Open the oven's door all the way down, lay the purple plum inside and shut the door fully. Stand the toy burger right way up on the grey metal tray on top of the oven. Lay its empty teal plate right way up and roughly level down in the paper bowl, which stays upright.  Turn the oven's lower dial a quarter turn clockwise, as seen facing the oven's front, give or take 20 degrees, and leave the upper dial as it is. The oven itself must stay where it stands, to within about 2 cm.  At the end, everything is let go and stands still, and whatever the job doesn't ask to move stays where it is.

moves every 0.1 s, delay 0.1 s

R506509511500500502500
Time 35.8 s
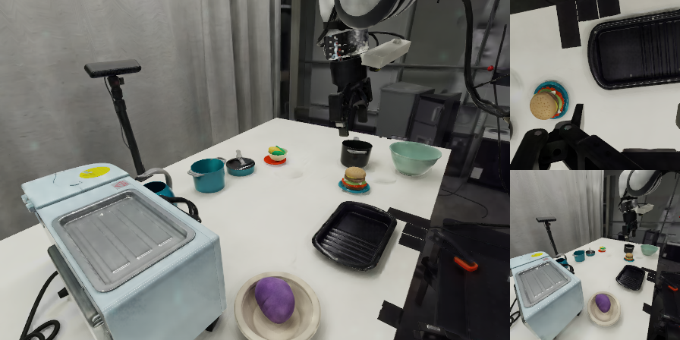C527 R558556410522597496430513430087e618445331

R511517522500500503500
R516522528500499504500
R520527534500499504500
R520529536500499505500
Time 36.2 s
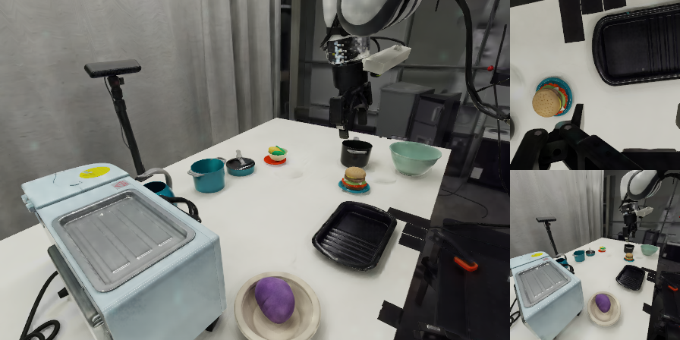C527 R560560415520598498429512431087e617445333

R518527533500499505500
R517527533499499505500
R517527533499498506500
R515525532499498506500
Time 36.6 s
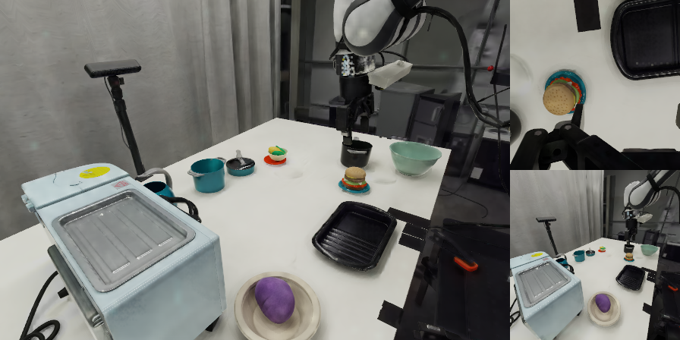C527 R566568425516599499429510430087e615447338

R516526534499499506500
R516527535500499506500
R514525535500499506500
R515525537500499505500
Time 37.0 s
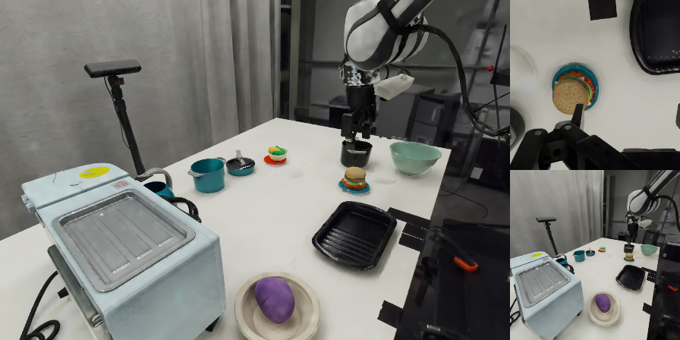C527 R571575433511599499429507430087e612449343

R514525538500498505500
R513523537500498505500
R509517529499499504500
R508515526499499503500
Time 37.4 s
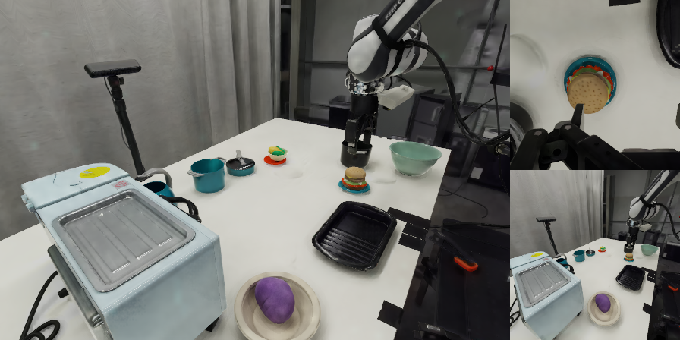C527 R576584443506600500430504429087e609452351

R506512523500499503500
R505511522500499503500
R505510519500499503500
R505508517500499503500
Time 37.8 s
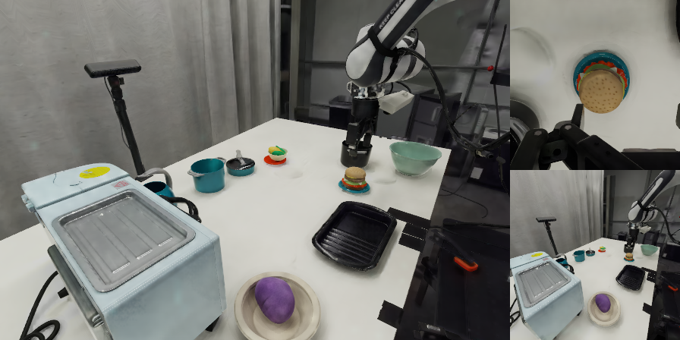C527 R579587448504600500430503429087e608455355

R504507516500499503500
R503506514
R502506514
R501506513
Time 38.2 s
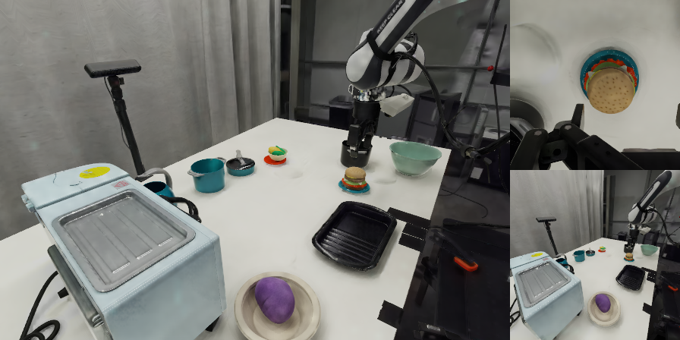C527 R580589450503600500430502429087e607456358

R501505512499499503500
R500503510
R499502508
R498500507
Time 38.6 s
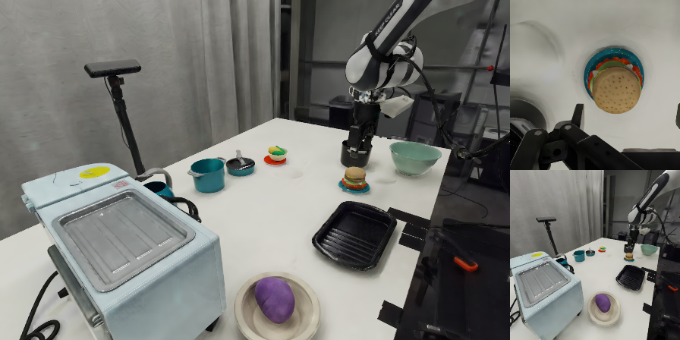C527 R581591452502600500430501428087e607457360

R498500505
R498500505
R499500504
R500500503
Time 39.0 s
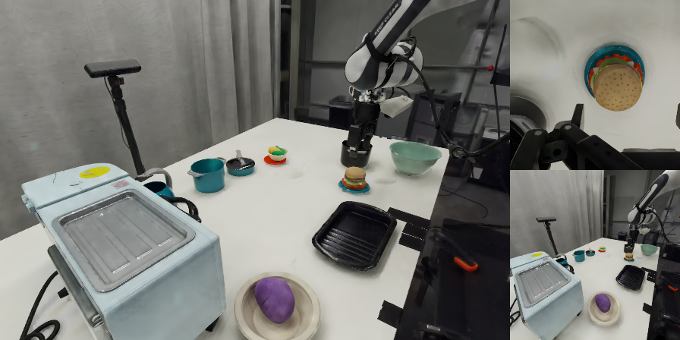C527 R581591453501600500431501428087e607458360

hold
hold
hold
R500500498
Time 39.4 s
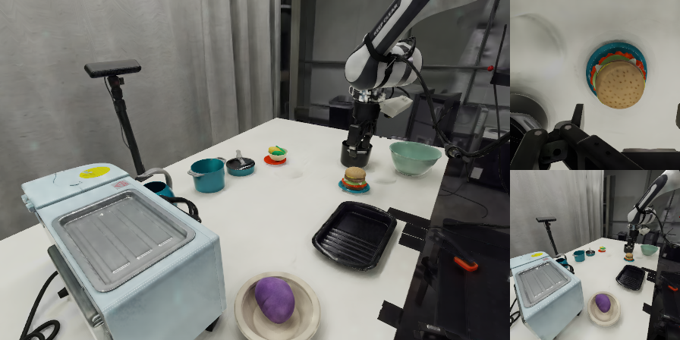C527 R581591454500600500431500428087e607458361

R500499498
R500499498
hold
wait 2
R500514500
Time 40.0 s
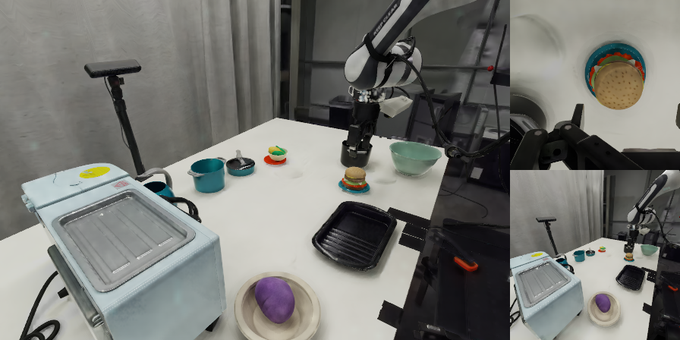C527 R581591454500600499431500428087e607458361

R500529500
R499536501
R500542504
R500540505
R500535507
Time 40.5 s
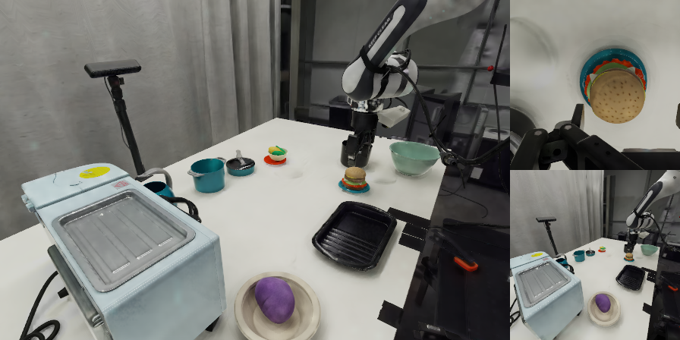C527 R581600452500600498430498428087e604461365

R500526507
R499520507
R499516507503500500500
R499514507503500500500
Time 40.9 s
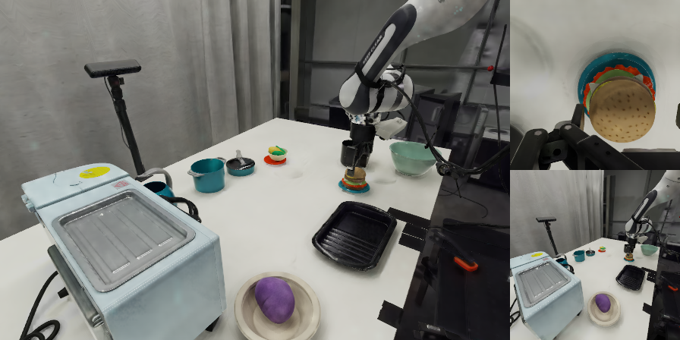C527 R581608453501600497430499428087e602465369

R499513506
R499513506
R500513505
R500513505
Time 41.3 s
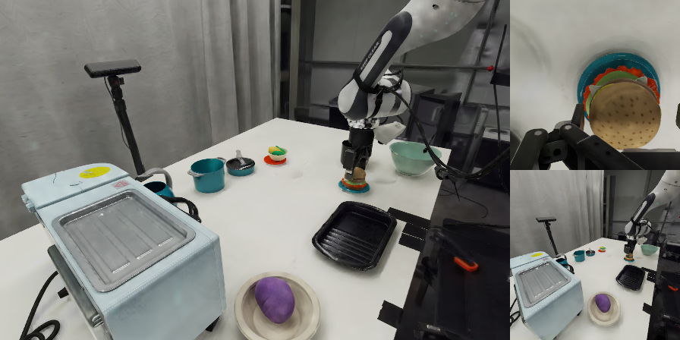C527 R581611453501600498430499428087e601467371

R500511505
R500507506
R500504506
R500502506
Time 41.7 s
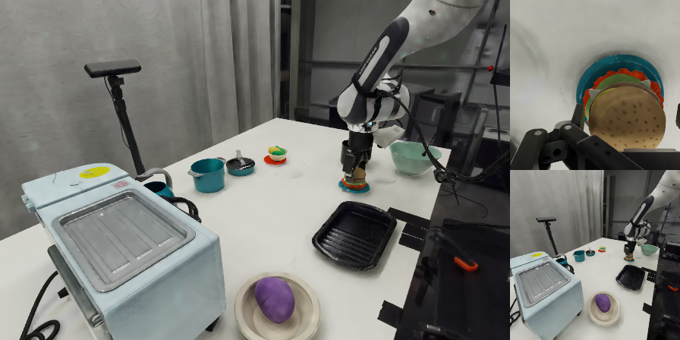C527 R581614453501600498430499428087e601468372

R500502505
R500502504
R500502503
R500502501
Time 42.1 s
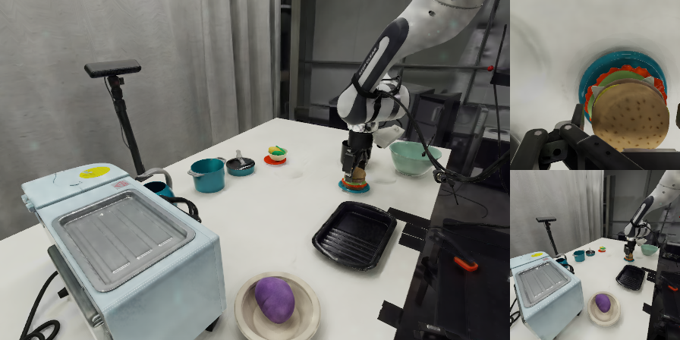C527 R581614454501600499430500428087e601469372

hold
hold
hold
hold
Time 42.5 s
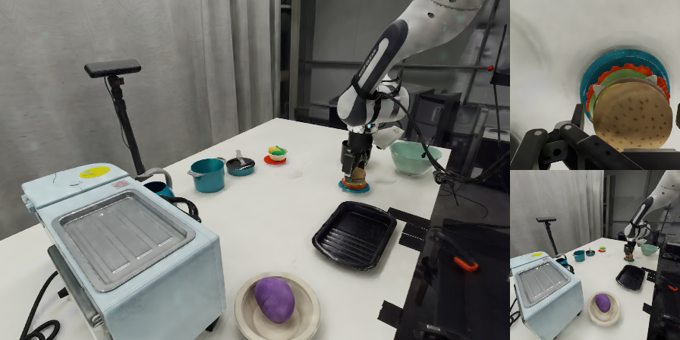C527 R581614455501600500430500428087e601469373

hold
R501499499500500500460
R501499499500500500460
R501499499500500500460
R500499499500500500460
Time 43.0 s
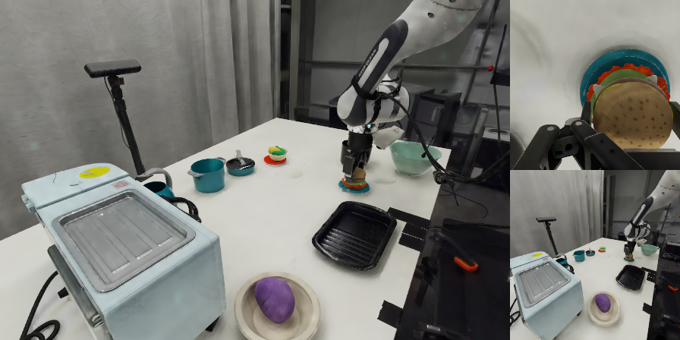C527 R581614455501600500430500428071e601469373

R500500498500500500460
R500500498500500500460
R500500498500500500460
hold
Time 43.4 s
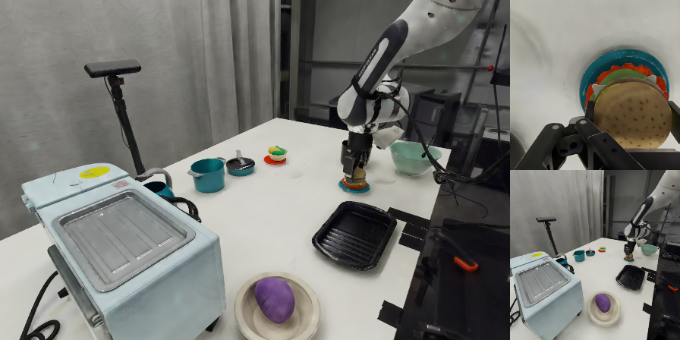C527 R581614455501600500430500428068e601469372

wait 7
R500481499
R500462499
R489446492
R480435485
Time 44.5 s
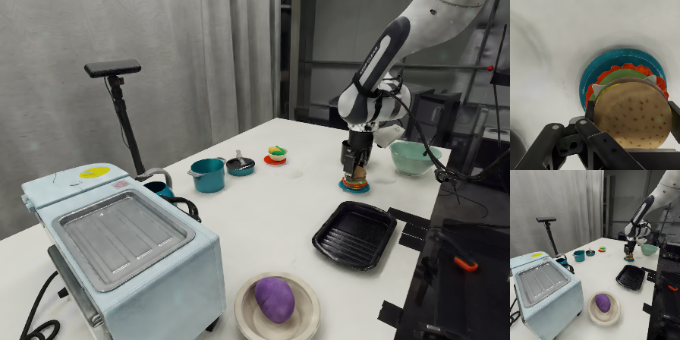C527 R581613454500600500430500428068e601468372

R472442477
R468454472
R468467470
R481479479500502497490
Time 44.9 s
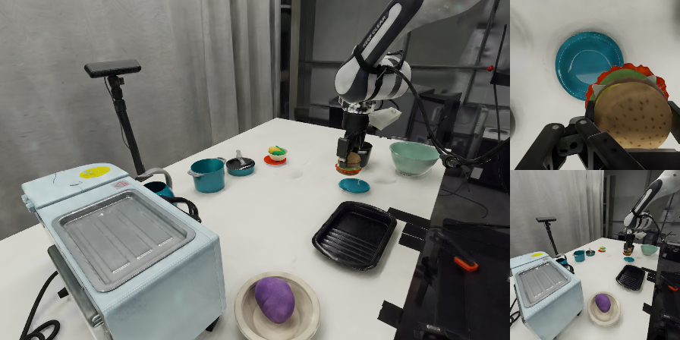C527 R572598450498600500432498427068e603460362

R482482481500502497490
R480481481500502497490
R474478479500502497490
R479480484500502497490
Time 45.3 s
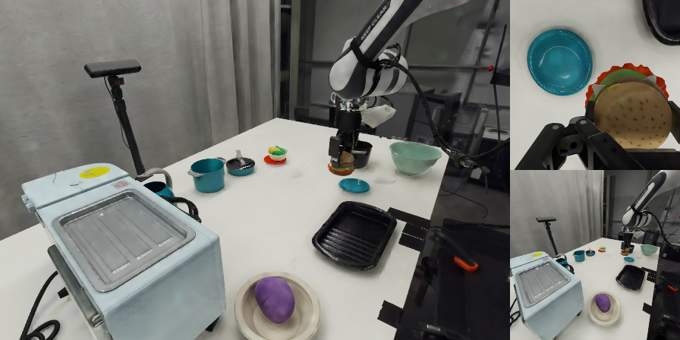C527 R562594441498600499432498427068e603457357

R477478482501502497490
R476478482501502497490
R472476479501502497490
R479480484501502497490
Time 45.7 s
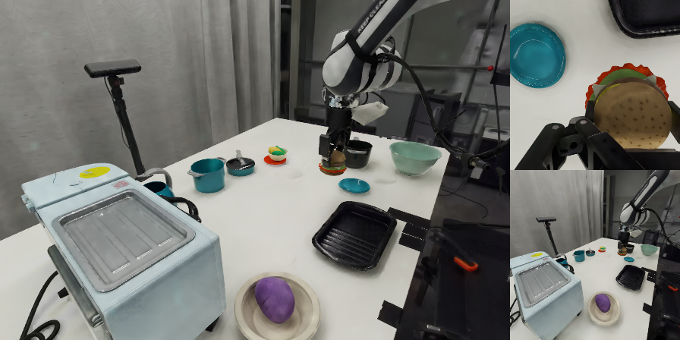C527 R553590435498600499431498427068e602455353

R477479483501502497490
R476478482501502497490
R472477479501502497490
R479480485501502497490
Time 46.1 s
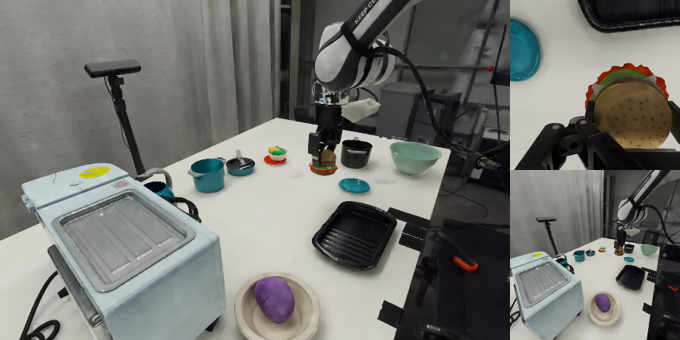C527 R545586429497600499431497427068e602454349

R477479485501502497490
R475478485501502497490
R470476482501502496490
R476479488502502496490
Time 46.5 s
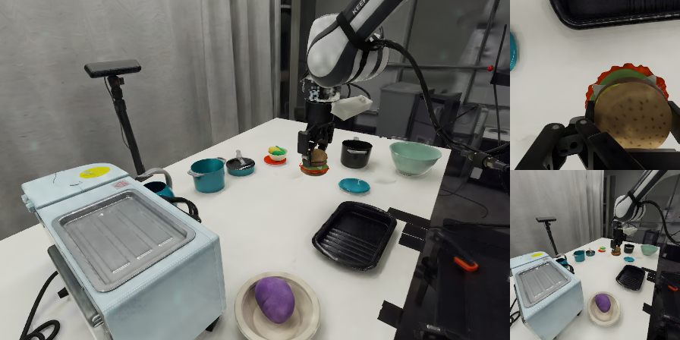C527 R536582422497600498432497427068e602452346

R474478488502502497490
R473478488502502497490
R469476485502502497490
R475479491502502497490
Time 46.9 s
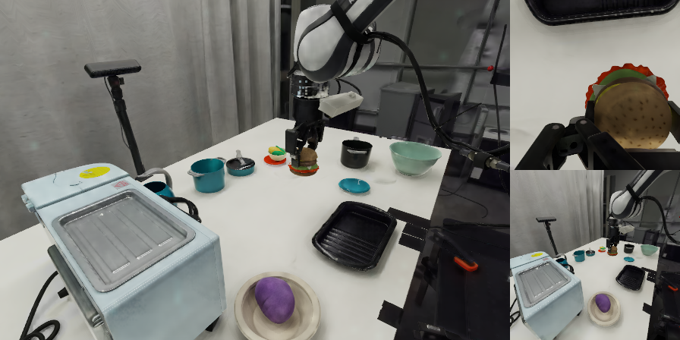C527 R528578415497600498432497427068e601452344

R473478489502502497490
R472478489502502496490
R468476486502503496490
R474480491502503496490
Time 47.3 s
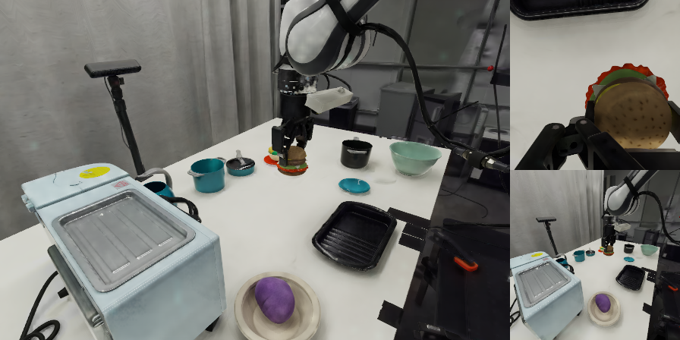C527 R519574409497600498432497427068e600452342

R472479490502502497490
R471479489502502497490
R466478487502502497490
R473482492503503497490
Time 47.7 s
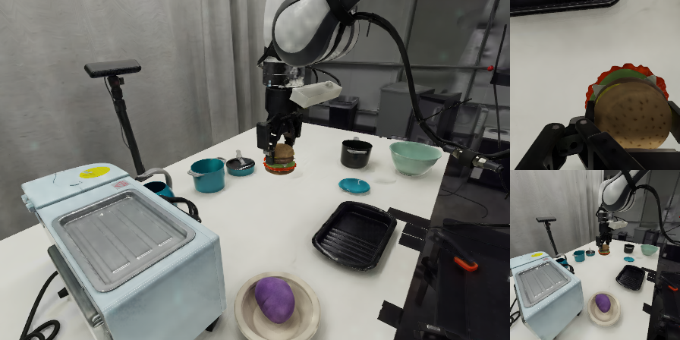C527 R511570403497600498432496427068e599452340

R471482491503503496490
R469483490503503496490
R464481488502503496490
R470486494502503496490
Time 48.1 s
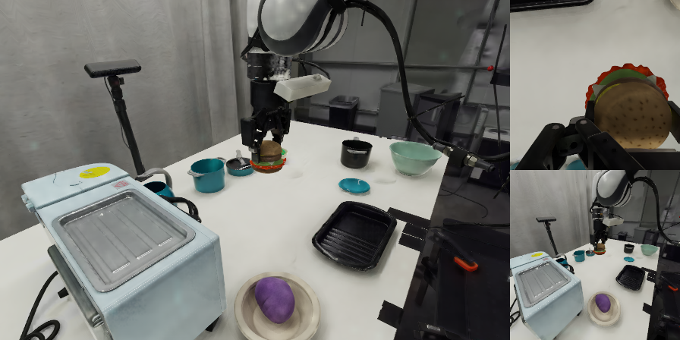C527 R503565396497600498432497427068e597452339

R468486493503502496490
R466487493503503496490
R461485489503503497490
R468487494503503497490
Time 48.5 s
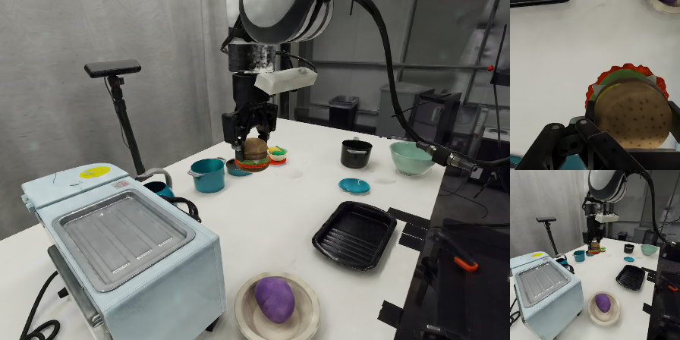C527 R494561390497600498432496427068e595453338

R467488492503503497490
R466488491503503496490
R461487487503503496490
R468490492503503496490
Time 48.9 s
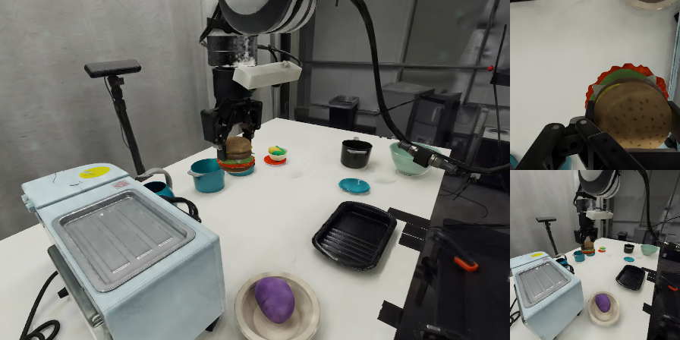C527 R486558383497600497432496427068e592454337

R466492490503503497490
R465494489503503497490
R461494485503503497490
R468495490504503497490
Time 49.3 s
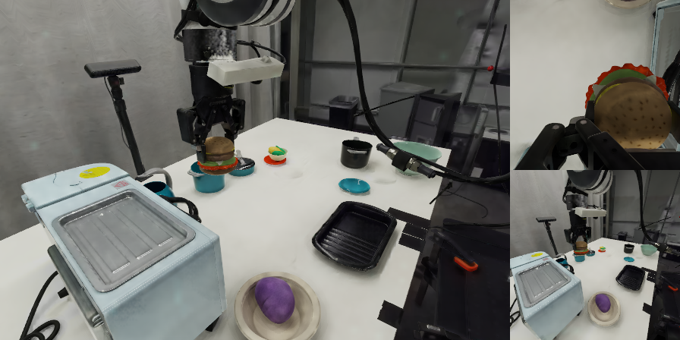C527 R477555376497600497432496427068e587456337

R467497488504503497490
R466499486504503496490
R462499481503503497490
R469500488504503497490
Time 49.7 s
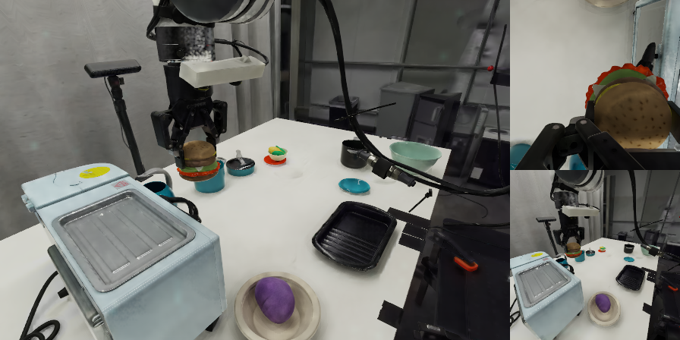C527 R470555370498600497433496426068e583459337

R467501486504503497490
R466501485504504497490
R462500481504504497490
R468500488504504497490
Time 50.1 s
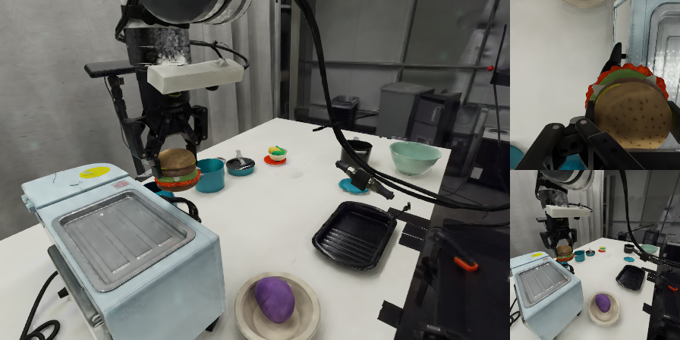C527 R461555361498600497433496426068e577463336

R467501486504503497490
R465502485504503498490
R461502481504503498490
R468501487504504498490
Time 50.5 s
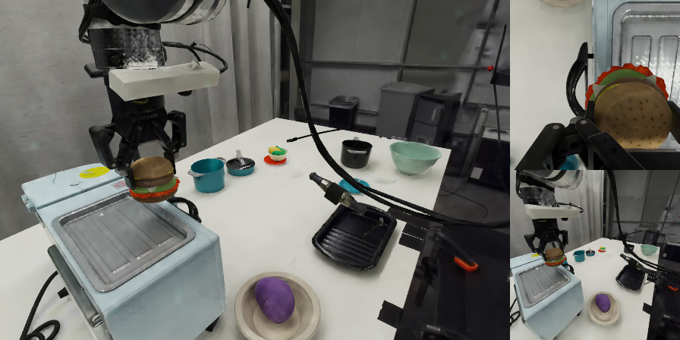C527 R455555354499600496433496426068e572467334

R469507488504504498490
R472512492504504498490
R473514493505504498490
R477513495505504498490
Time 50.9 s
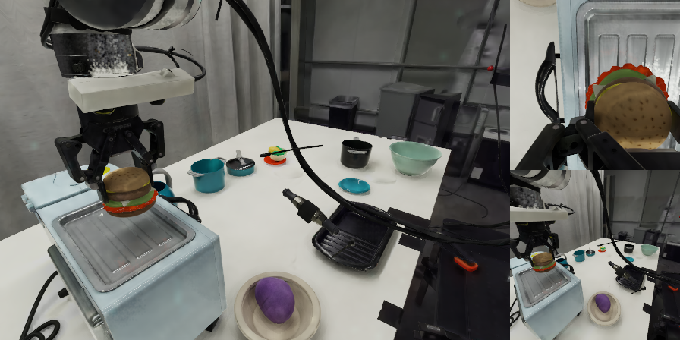C527 R446557346499600496433496426068e566473333

R482514499505504498490
R486514504505503498490
R490513507505503498490
R491512508504503498490
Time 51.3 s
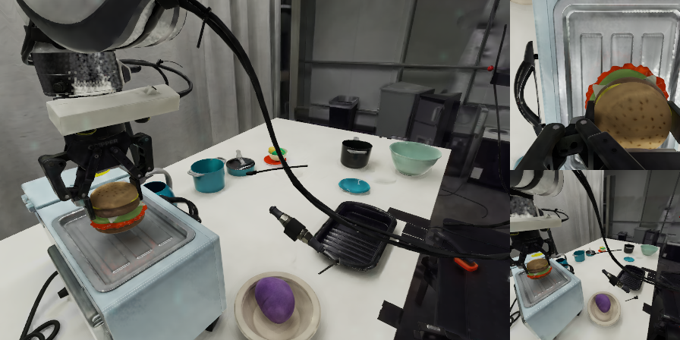C527 R443561343499600496433497426068e562477332

R492511508504504499490
R492510508504504499490
R491510507505504499490
R491509507505503500490
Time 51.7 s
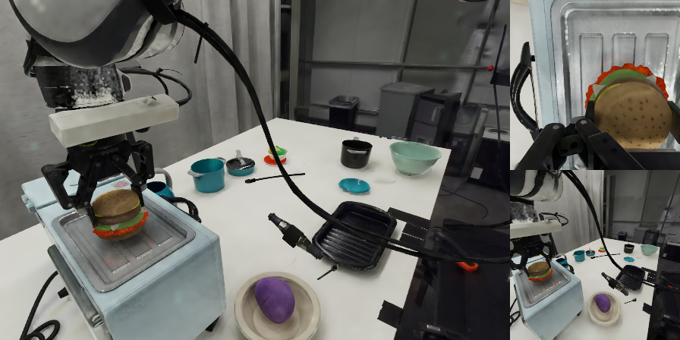C527 R443564343500600496432497426068e561479332

R490506507505503500520
R490504507505503500520
R491502508505503500520
R491502508505503500513
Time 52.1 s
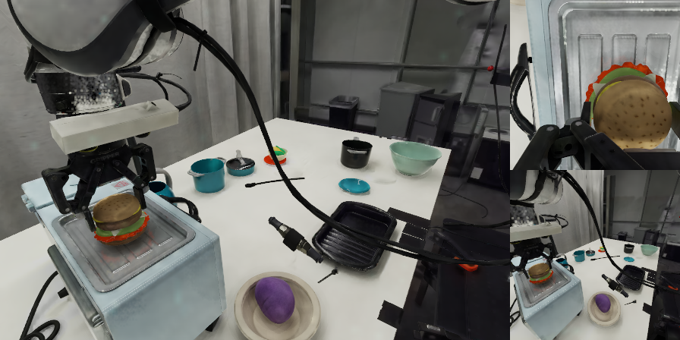C527 R443566342501600496432498426074e561480332

R492502508505503500500
R493503506504503500500
R495502505503502500500
R497500504
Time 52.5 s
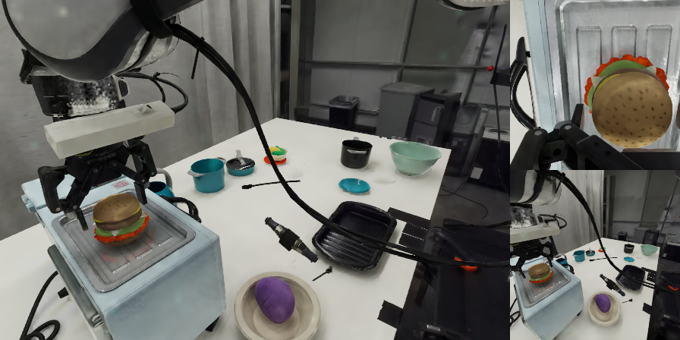C527 R441566344500600499431500428087e560481332

R499499503
R501498502
R502498500
R503499500
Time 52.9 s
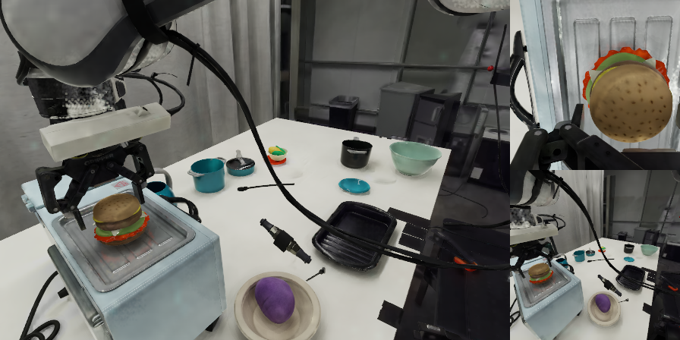C527 R440566345500600501430500428087e559482332

R503499499
R502500499
R502500499
hold
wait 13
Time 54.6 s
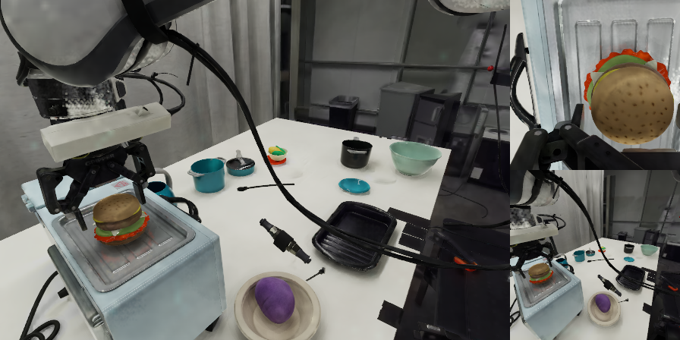C527 R440566345501600501430501428087e559482332

hold
hold
hold
hold
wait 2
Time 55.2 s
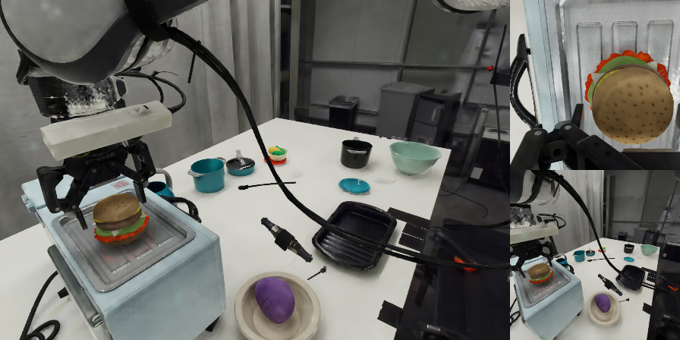C527 R441566344501600501430501428087e559481332

R501477502498500501500
R503455504497500503500
R514456514491500508488
R525467523485499512488
R526484522486499510492
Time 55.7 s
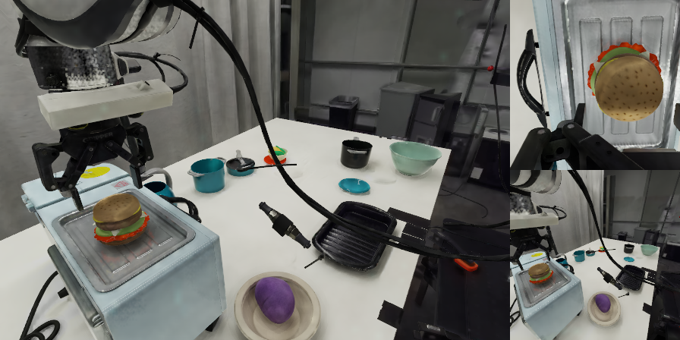C527 R441557346496600497430495429080e563477333

R533499525485499512491
R534505521484498514490
R528506512487498512491
R531504516486498513490
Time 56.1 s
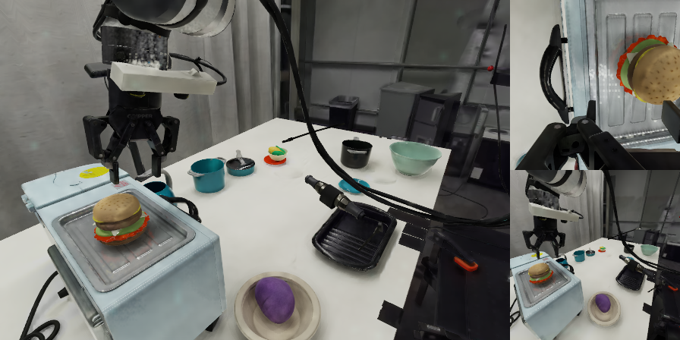C527 R449555356484597482432476431066e574467339

R532502518485498515490
R525499513487499513493
R527501519487499515492
R527501521485499517492
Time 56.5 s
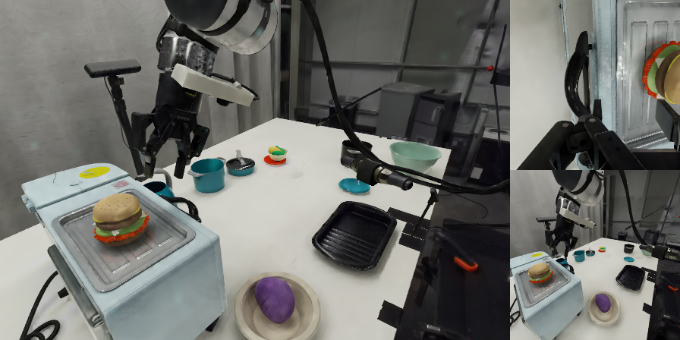C527 R457557362472591468436458435054e582461343

R519500514488499514494
R519504517487499515495
R516507515486499517495
R512515512483499520495
